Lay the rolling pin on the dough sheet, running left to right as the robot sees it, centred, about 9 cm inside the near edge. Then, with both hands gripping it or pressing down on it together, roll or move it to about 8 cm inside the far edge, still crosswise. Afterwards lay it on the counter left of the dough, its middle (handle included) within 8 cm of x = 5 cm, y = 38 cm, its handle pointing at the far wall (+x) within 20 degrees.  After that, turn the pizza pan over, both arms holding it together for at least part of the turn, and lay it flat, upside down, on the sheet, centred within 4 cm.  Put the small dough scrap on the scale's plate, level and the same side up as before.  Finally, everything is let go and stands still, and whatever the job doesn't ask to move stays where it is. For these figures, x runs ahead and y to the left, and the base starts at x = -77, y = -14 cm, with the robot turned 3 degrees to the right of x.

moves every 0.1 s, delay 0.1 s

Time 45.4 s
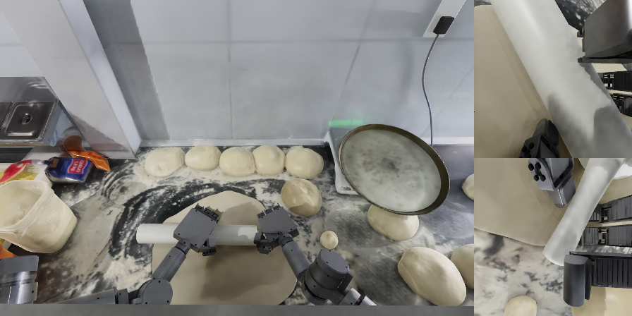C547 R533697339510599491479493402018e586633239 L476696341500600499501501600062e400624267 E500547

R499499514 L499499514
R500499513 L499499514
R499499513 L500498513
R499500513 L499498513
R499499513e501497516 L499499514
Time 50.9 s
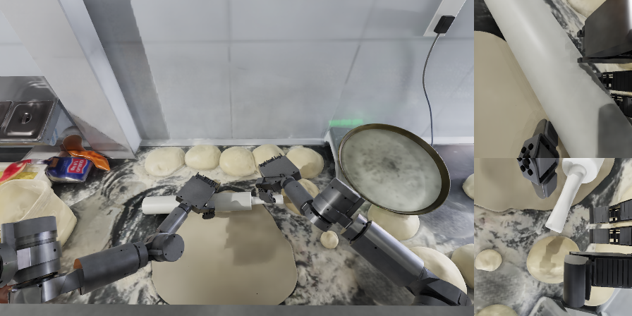C547 R529664367509599491479493403062e590623271 L468689370499600500501500600060e405613282 E500547

L500500500
hold
hold
L499499501e498500501
L499493502501499500490e493500502
L499486502e487499503
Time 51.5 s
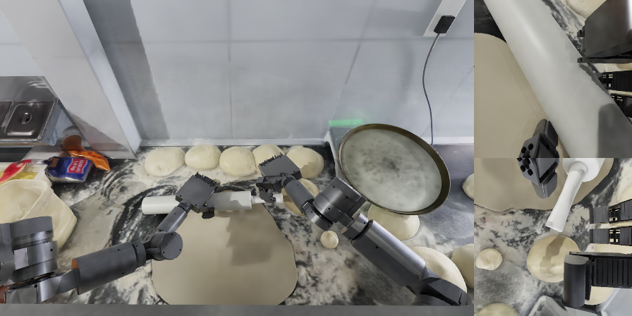C547 R529664367509599491479493403062e590623271 L468687370499600500500500600060e402612282 E500547

L499481500500499499490e481498503
L499480497e480497503
L500481494e480496503
L501484491e482496503
L502487491499501500490e485497502
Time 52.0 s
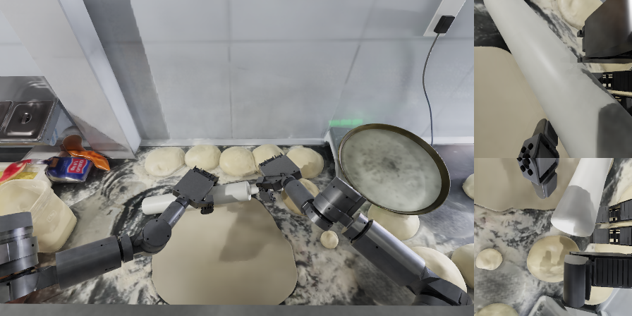C547 R529664367509599491479493403062e590623271 L468677368500600501499499600058e394611283 E500547

L501492494e490498501
L500498497e495499500
hold
hold
hold
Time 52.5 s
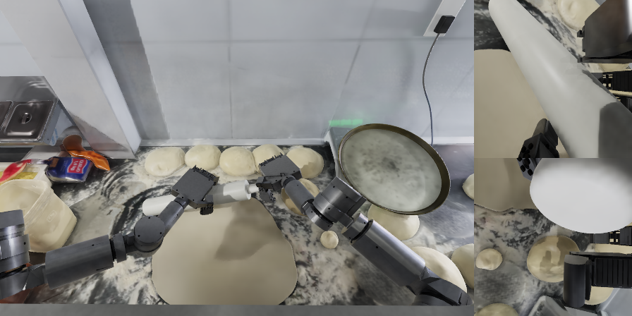C547 R529664367509599491479493403062e590624271 L468675366499600500500500600058e391610284 E500547

hold
Re489504489
Re478506479
R498501499e497502497
R498501499e495502495
R502500501e498501497
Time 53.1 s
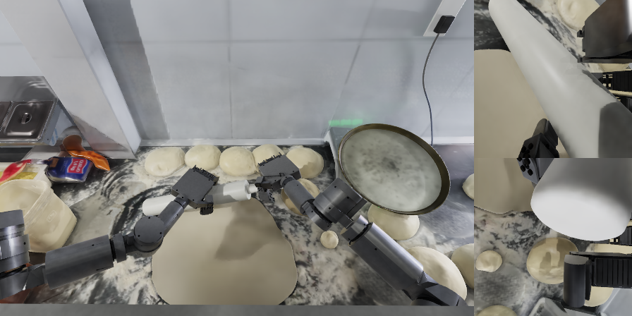C547 R530664368512599492479494402062e587624269 L468675366499600500500500600058e391610284 E500547

R498500499e492502492
R502501500e500501499
R498501499e496501496
R503500501e502500501
R498501499e497501497
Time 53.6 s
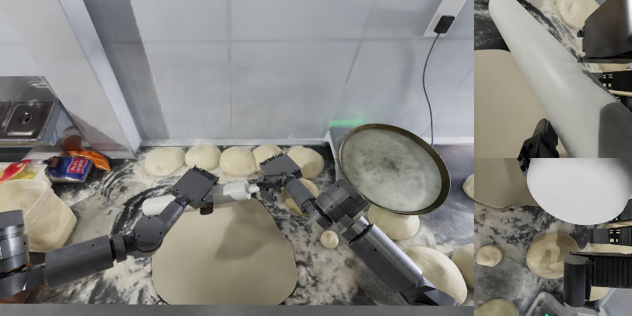C547 R528664367508599490479492403062e586624267 L468675366499600500500500600058e391610284 E500547

R503501501e503500502
R498500499e497501497
R502500501e503500502
R498501499e498501497
R503501501e503500502
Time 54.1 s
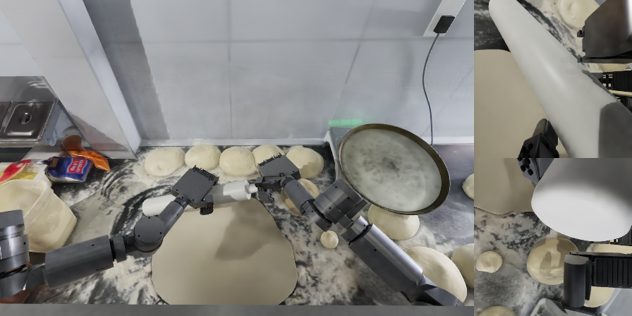C547 R530664368511599492479494402062e586624268 L468675366499600500500500600058e391610284 E500547

R497500499e497501497
R503500501e503500502
R498501499e498501497
R502501501e503500502
R498500499e498501497
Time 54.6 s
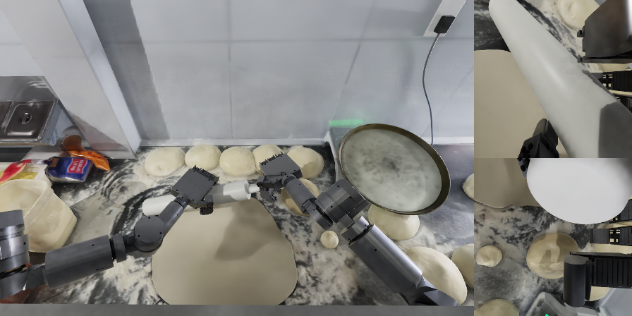C547 R530664367510599491479493403062e586624267 L468675366499600500500500600058e391610284 E500547

R503500501e503500502
R497501499e497501497
R503501501e503500502
R498500499e498501498
R502500501e503500502
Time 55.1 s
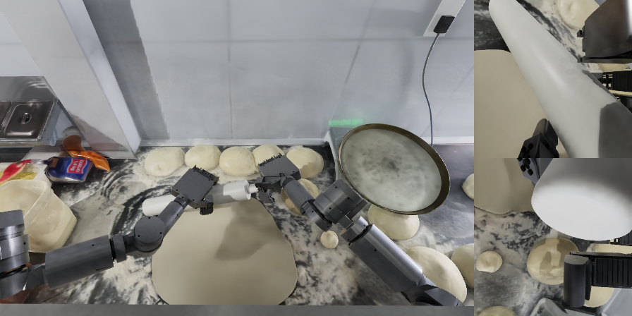C547 R530664368511599491479494402062e586624268 L468675366499600500500500600058e391610284 E500547

R498501499e497501497
R503500501e503500502
R498500499e498501498
R502500501e503500502
R498501499e497501497
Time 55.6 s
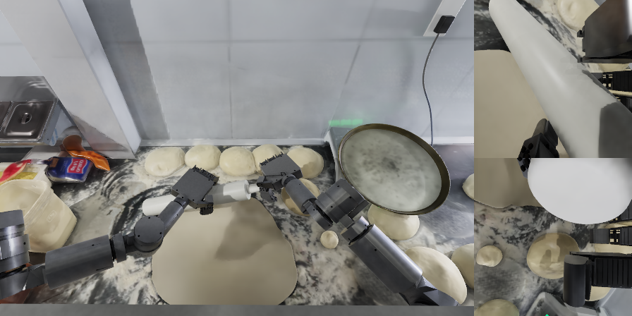C547 R529664367510599491479493403062e586624267 L468675366499600500500500600058e391610284 E500547

R503501501e503500502
R498500499e498501498
R502500501e503500502
R497501499e497501497
R503500501e503500502
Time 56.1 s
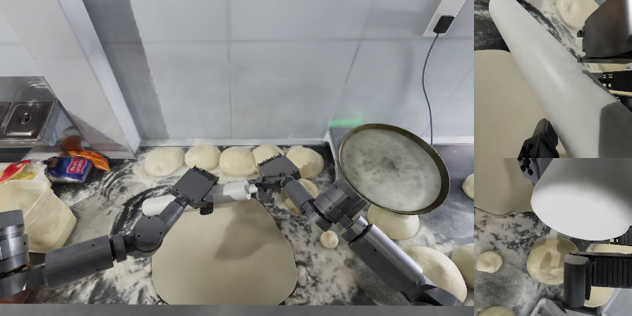C547 R530664368511599492479494402062e586624268 L468675366499600500500500600058e391610284 E500547

R498500499e498501498
R502501501e503500502
R498501499e497501497
R503500501e503500502
R497500499e498501498
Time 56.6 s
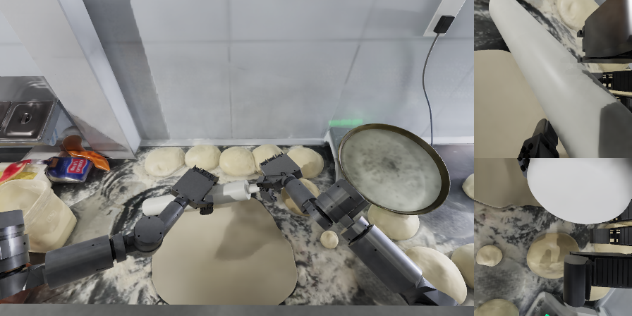C547 R529664367508599490479492403062e586625267 L468675366499600500500500600058e391610284 E500547

R502500501e503500502
R498501499e498501497
R503501501e503500502
R497500499e497501497
R502500501e503500502
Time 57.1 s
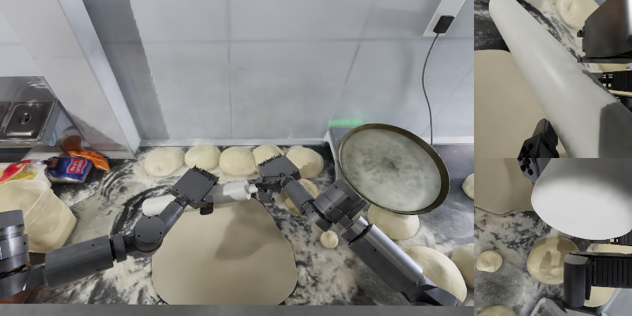C547 R530664368511599491479494402062e586624268 L468675366499600500500500600058e391610284 E500547

R498501499e498501497
R503501501e503500502
R498500499e498501498
R503500501e503500502
R498501499e497501497
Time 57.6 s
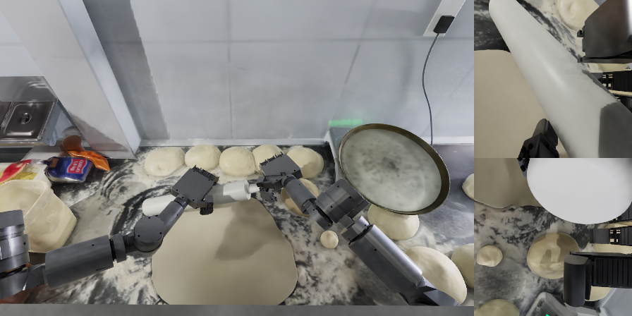C547 R529664367508599490479492403062e586624267 L468675366499600500500500600058e391610284 E500547

R502500501e503500502
R498500499e498501498
R503501501e503500502
R497501499e497501497
R503500501e503500502
